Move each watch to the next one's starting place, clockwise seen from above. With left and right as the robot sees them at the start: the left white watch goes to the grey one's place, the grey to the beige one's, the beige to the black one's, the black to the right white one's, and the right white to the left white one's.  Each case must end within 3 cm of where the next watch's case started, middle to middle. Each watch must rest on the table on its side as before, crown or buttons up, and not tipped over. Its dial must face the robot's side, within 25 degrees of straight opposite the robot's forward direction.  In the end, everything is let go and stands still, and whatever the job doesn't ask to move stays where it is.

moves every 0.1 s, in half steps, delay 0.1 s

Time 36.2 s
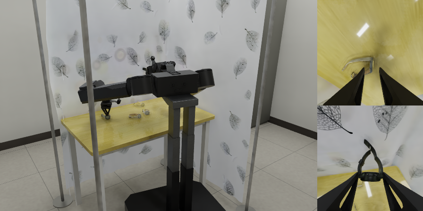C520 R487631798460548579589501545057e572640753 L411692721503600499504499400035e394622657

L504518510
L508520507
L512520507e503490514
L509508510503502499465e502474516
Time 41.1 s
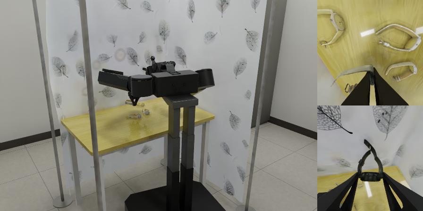C520 R487631798460548579589501545057e572640753 L457688760502600502550501413007e421607699

L509546499
L507542499
L508530497498498499530
L510522496496500499530
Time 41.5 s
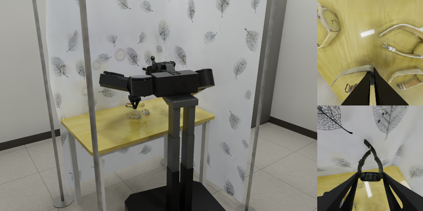C520 R487631798460548579589501545057e572640753 L458694760502600503551501414009e422611700

L510516496496500499524
L510514497498500499505
L512508498
L512500496
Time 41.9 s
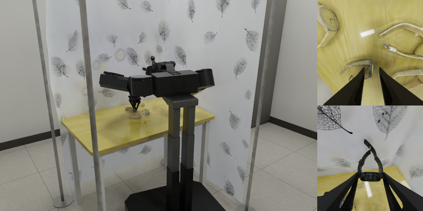C520 R487631798460548579589501545057e572640753 L458694760502600502551501414035e422611700

L510474496
L509448499
L509430504
L501420509
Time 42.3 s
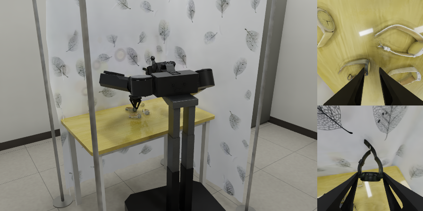C520 R487631798460548579589501545057e572640753 L459691759501600500550499413035e422610700

L500450506
L501478503
L504494500
L504494500
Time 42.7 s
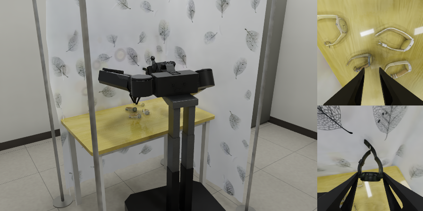C520 R487631798460548579589501545057e572640753 L459683760501600501550500413035e421605699

L504494500
L502494501
L502494501
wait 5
L506500481500494500500
L510498459499490502500
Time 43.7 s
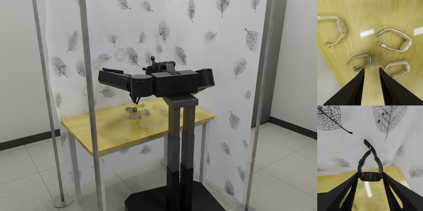C520 R487631798460548579589501545056e572640753 L459683760502600501552500414035e420605698

L518498434497490501500
L526498424498490499500
L530498426498492499500
L530500424497492501500e481482477
